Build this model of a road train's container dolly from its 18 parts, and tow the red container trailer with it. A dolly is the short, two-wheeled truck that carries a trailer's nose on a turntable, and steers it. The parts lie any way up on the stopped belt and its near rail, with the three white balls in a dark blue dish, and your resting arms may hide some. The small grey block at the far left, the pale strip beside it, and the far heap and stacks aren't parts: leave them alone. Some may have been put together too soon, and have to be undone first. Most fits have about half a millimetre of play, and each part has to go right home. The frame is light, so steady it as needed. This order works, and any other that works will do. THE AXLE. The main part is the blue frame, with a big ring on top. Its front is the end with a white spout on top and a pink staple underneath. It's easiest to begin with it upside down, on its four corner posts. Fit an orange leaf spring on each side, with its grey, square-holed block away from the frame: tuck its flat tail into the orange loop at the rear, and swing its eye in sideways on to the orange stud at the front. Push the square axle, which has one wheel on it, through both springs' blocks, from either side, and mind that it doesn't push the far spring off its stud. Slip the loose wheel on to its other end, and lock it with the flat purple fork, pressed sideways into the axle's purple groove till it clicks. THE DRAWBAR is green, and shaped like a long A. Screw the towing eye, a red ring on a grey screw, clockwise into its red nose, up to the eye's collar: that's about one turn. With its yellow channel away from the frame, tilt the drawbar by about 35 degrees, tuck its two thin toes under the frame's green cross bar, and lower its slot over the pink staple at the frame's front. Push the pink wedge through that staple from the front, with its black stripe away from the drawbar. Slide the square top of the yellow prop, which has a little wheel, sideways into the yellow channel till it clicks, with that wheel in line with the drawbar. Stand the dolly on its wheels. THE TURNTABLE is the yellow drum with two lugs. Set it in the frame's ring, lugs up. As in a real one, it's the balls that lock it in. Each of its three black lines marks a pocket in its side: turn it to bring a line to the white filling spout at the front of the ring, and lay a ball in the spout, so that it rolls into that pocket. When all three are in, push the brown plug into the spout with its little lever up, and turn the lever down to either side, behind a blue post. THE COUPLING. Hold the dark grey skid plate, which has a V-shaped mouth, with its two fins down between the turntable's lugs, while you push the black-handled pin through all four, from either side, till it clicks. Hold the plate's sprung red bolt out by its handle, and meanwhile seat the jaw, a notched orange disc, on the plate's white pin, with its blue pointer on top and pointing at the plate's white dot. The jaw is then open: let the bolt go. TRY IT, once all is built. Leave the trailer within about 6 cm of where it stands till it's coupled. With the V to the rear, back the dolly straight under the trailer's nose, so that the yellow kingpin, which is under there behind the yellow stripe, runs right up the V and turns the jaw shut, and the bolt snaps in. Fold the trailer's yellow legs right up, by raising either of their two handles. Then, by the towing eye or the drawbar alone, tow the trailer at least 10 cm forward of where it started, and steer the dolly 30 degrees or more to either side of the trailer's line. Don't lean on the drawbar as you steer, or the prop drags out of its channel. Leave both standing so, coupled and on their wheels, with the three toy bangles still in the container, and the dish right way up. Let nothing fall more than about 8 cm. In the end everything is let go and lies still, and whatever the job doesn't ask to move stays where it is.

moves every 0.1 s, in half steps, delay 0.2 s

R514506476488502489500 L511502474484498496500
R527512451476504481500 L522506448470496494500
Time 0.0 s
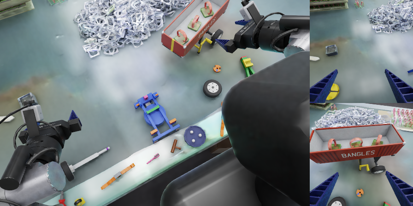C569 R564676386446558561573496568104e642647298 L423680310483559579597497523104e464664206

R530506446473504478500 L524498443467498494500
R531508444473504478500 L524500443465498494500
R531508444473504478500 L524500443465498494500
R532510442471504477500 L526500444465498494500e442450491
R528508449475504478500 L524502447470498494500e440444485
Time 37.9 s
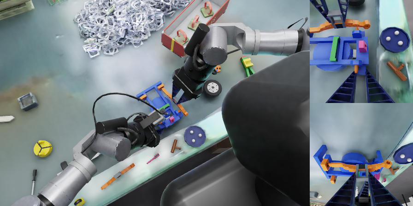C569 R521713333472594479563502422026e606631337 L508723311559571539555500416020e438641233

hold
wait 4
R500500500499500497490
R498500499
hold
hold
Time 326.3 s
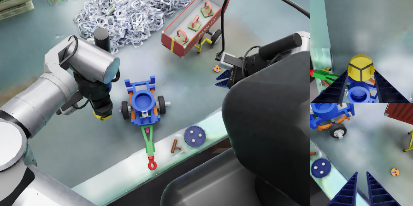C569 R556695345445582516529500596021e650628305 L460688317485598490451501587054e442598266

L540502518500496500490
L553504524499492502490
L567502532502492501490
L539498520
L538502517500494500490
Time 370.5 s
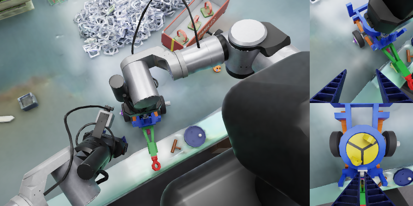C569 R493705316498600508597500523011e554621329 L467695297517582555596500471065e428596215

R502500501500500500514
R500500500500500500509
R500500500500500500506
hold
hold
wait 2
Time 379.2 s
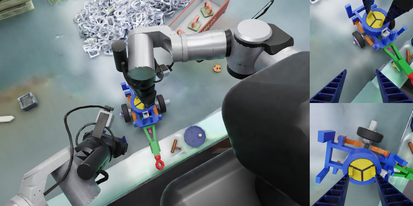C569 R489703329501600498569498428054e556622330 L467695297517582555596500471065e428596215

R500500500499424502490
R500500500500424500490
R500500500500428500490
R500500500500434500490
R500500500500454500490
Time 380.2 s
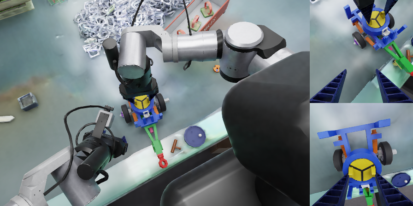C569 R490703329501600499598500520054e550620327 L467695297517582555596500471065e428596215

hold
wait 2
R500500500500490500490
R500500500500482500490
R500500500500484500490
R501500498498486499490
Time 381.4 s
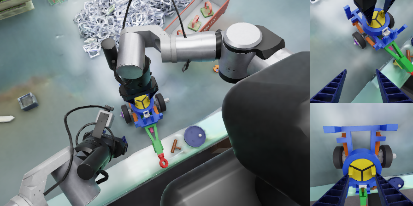C569 R490703329501600498594500533054e549620326 L467695297517582555596500471065e428596215

hold
R500500500500500500514
R500500500500500500510
R500500500500500500508
hold
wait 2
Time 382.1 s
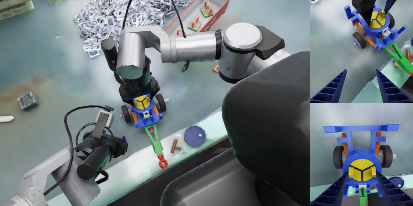C569 R490703328501600498594500533063e549619326 L467695297517582555596500471065e428596215

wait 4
R499474502
R499450502
R522452488501488503464
R549470473501474503464
R549486473500476500477
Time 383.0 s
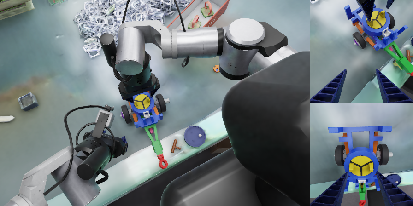C569 R491696328501600499593500536050e552617329 L467695297517582555596500471065e428596215

R550492472500480500495
R561494468500480500500
R569496465500478500500
R543498477500486500500
R542500479500488500500
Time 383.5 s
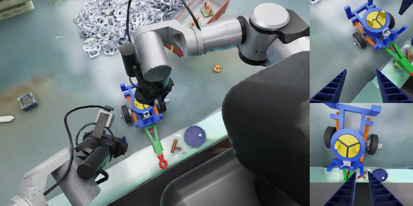C569 R506693321500600499585501553027e565616337 L467695297517582555596500471065e428596215

R556500473500484500500
R568502467500480500500
R543502477500488500500
R542504479500488500500
R556504474502484501500
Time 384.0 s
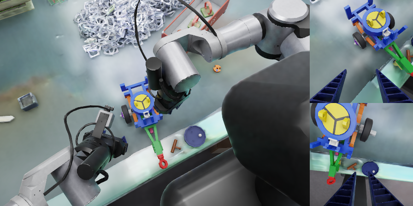C569 R518693315500600499577501563027e576616341 L467695297517582555596500471065e428596215

R568506467500480500500
R541504476500488500500
R538518479500488500500
R548530475500484500500
R561538468499482497500
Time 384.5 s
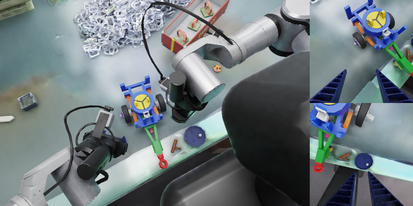C569 R530695310499600500569500573027e583617342 L467695297517582555596500471065e428596215

R538524479500490500500
R529534483500490500500
R528552485500488500500
R534560481498488499500
R524540488498492499500
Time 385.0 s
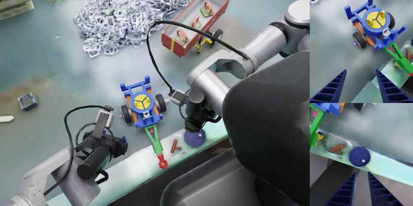C569 R540705305500600501560500580027e589621342 L467695297517582555596500471065e428596215

R516534490
R507534495500496500500
R508534493
R507528495500496500500
R507524495
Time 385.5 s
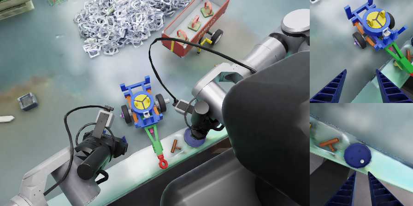C569 R544714304500600500556500583027e591626340 L467695297517582555596500471065e428596215

R504518496
R502516496498498499500
R502514496
R504514497
R502514496500498500500
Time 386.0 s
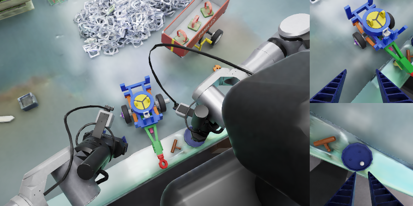C569 R545719303500600500554500584027e592629339 L467695297517582555596500471065e428596215

R502512496
R502506496e504512496
hold
hold
hold
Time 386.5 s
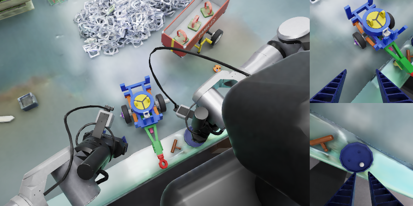C569 R546721303500600500553500585027e592631339 L467695297517582555596500471065e428596215

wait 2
R500514500
R500526500
R503528499
R503522499
R502516501500498500500
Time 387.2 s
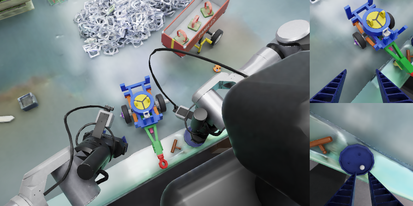C569 R545725303500600500553500585027e592632338 L467695297517582555596500471065e428596215

R501514498
R501514498
R503514499
R503514499
R503514499
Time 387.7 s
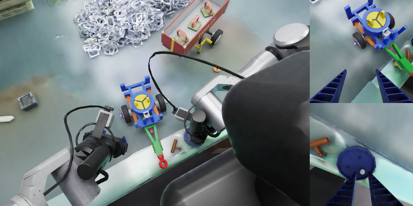C569 R545728303500600500552500585027e592634337 L467695297517582555596500471065e428596215

R501508498
R503504499
hold
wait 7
R501502498500500500473
R501502498500500500473
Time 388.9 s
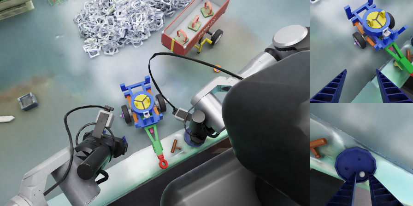C569 R545730303500600500552500585027e592635336 L467695297517582555596500471065e428596215

R503502499499500497486
R503502499499500497490
R503500499500500500490
R503500499500500500490
R504502497
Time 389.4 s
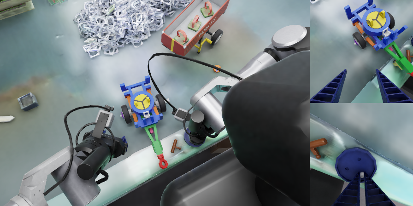C569 R545729303500600500552500585010e592634337 L467695297517582555596500471065e428596215

R503502499
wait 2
R503472499
R503444499500502500490
R488416505501506503490
R483404507501508503490
R472400511503510504490
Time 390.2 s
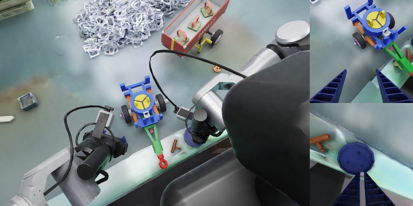C569 R546720302501600499555500584010e592631338 L467695297517582555596500471065e428596215

R465398511505512503490e481464511
R444408517504518504490e464468509
R426420518504522506490
R421448527504524504490
R423472524505522503490
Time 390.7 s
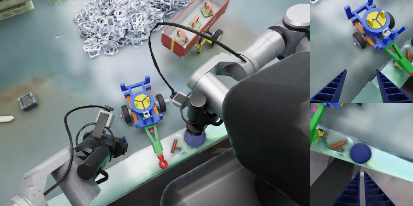C569 R536697305500600501567499575010e586622341 L467695297517582555596500471065e428596215

R433484522504520502490
R431488521503520504490e452478493
R430494523504522502490e449478490
R431498521504520502490
R432500519504520502490
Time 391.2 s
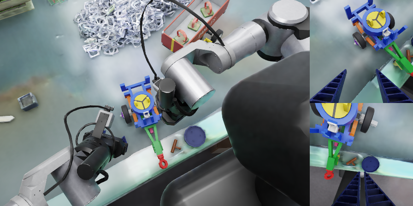C569 R518693310499600504580498560010e573618339 L467695297517582555596500471065e428596215

R429502520503522504490
R428502522503522504490
R438508520503522504490
R449510517503522504490
R460510513503518504490
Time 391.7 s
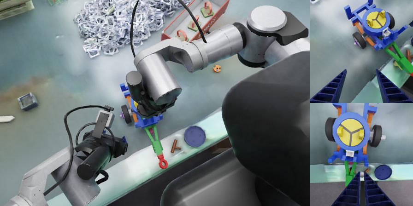C569 R501695314498600506590499544010e561618335 L467695297517582555596500471065e428596215

R468508511504514502490
R481504506502508501490
R492510503
R496514503
R498516499
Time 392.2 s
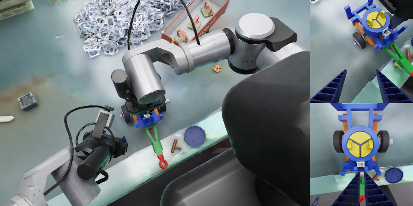C569 R495697316497600508594500534010e556619331 L467695297517582555596500471065e428596215

R497514501
R497512501500502500490
R497512501
R497512501
R500510500e497494501
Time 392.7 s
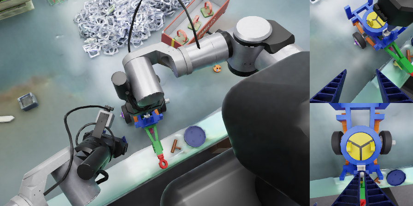C569 R494701316498600508594500533010e556620331 L467695297517582555596500471065e428596215

R500504500e499492502
R498498504
R498498504
R498498504
R497498501
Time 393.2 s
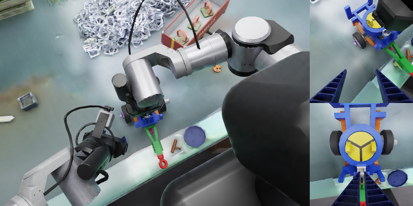C569 R494702317497600508594500533010e555620330 L467695297517582555596500471065e428596215

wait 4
R500504500
R498510499
R501510498
R502512496
R501514498
R501512498
R503506499
R501504498
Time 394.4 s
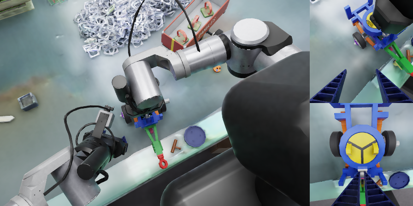C569 R494705316497600508594500533010e555621330 L467695297517582555596500471065e428596215

R501504498
R503504499
R504502497
R504502497
hold
hold
hold
R502502501
R502500501
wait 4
R502500501500500500514
R502500501500500500509
R502500501500500500506
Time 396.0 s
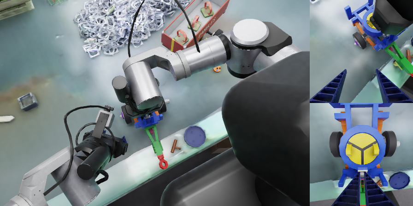C569 R494705316497600508594500534012e555621330 L467695297517582555596500471065e428596215

hold
hold
hold
hold
hold
